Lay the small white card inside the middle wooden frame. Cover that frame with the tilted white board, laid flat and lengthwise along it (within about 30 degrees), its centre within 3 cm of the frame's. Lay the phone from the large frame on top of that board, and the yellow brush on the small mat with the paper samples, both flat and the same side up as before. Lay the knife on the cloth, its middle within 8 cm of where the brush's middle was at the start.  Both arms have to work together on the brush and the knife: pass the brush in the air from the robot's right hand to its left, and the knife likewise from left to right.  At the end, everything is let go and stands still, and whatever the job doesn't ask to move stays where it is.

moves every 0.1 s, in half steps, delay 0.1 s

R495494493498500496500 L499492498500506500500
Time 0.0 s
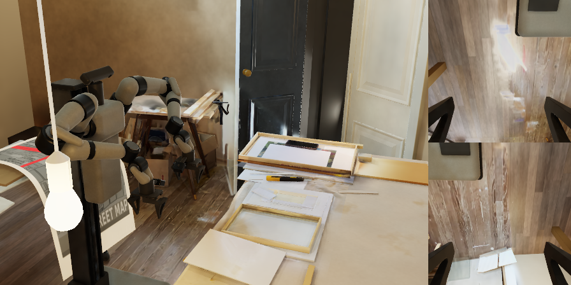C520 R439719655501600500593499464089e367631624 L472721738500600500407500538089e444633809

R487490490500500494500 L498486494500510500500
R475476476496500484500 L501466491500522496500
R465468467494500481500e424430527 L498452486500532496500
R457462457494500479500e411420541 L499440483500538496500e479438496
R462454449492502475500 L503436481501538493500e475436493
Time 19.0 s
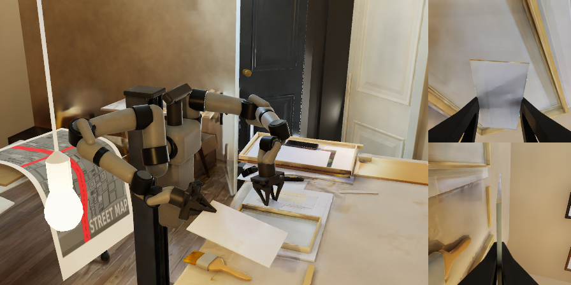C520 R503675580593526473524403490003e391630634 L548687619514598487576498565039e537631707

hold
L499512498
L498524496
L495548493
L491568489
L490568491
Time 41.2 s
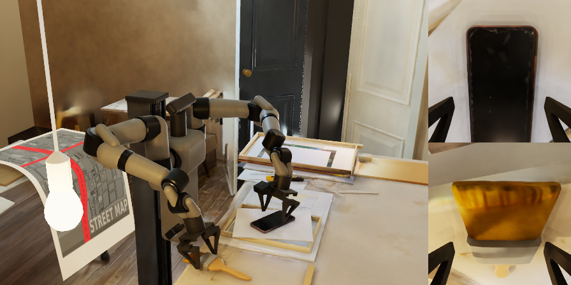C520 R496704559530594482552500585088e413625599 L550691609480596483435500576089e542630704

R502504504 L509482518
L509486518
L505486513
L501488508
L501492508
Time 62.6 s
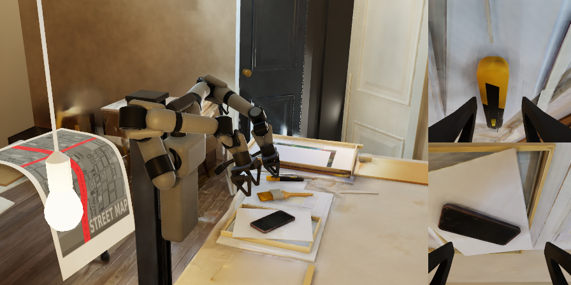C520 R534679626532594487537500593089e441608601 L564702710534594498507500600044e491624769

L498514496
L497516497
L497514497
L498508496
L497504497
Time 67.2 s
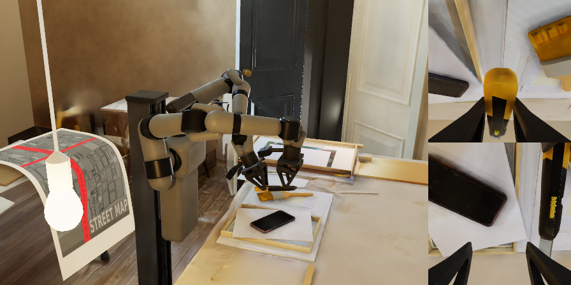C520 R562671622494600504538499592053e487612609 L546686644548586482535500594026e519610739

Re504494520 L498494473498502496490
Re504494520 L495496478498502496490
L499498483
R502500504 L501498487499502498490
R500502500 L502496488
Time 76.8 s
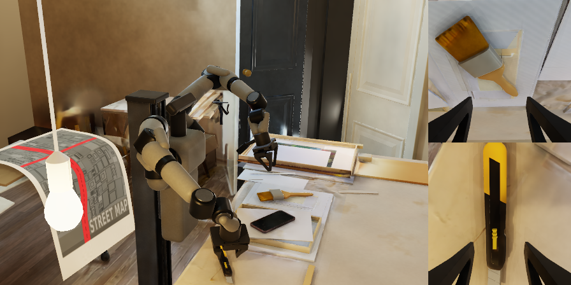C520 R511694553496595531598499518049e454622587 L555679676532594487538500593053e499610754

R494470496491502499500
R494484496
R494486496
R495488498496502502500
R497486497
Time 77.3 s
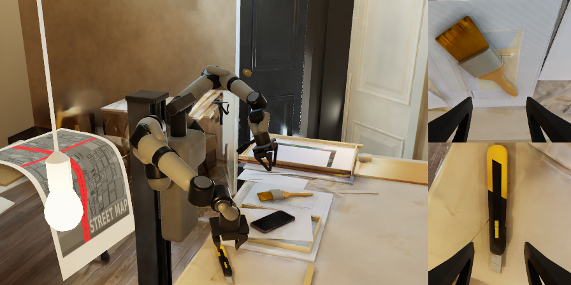C520 R511689553496596526598499518049e451619589 L555679676532594487538500593053e499610754

R499486498496502500500
R497490497
R495490498496500500500
R495492498
R497492497
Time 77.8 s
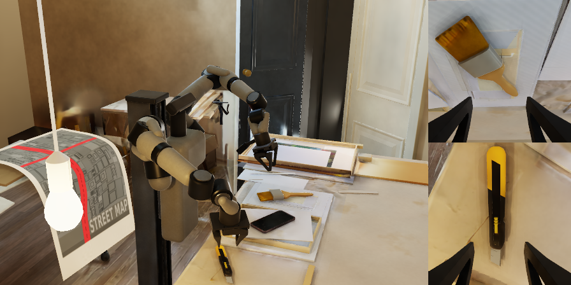C520 R511686553496597524598499518049e450618591 L555679676532594487538500593053e499610754

R497496497
R497498497
R497498497
R497498497
R497498497
hold
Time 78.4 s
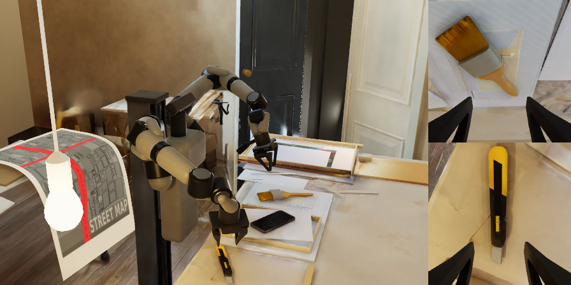C520 R510686553496597523598500518049e449618591 L555679676532594487538500593053e499610754

hold
hold
hold
hold
hold
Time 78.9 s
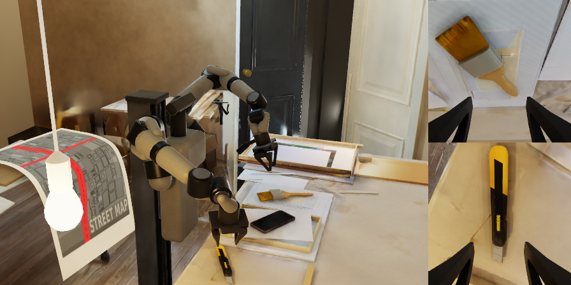C520 R510686552496597523598500518049e449617591 L555679676532594487538500593053e499610754

hold
hold
hold
hold
hold
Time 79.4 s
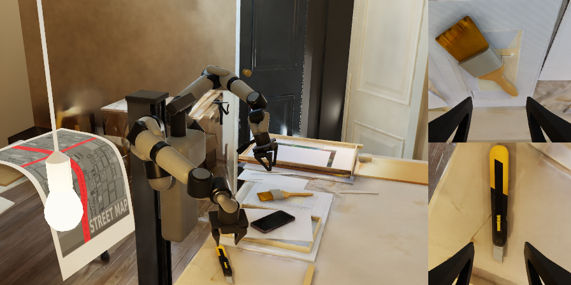C520 R510686552496597523598500518049e449617591 L555679676532594487538500593053e499610754

hold
hold
hold
hold
hold
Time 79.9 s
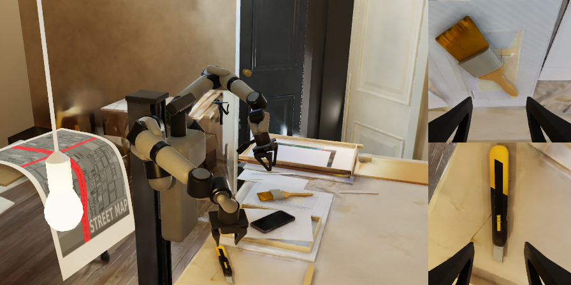C520 R510686552496597523598500518049e449618591 L555679676532594487538500593053e499610754

done
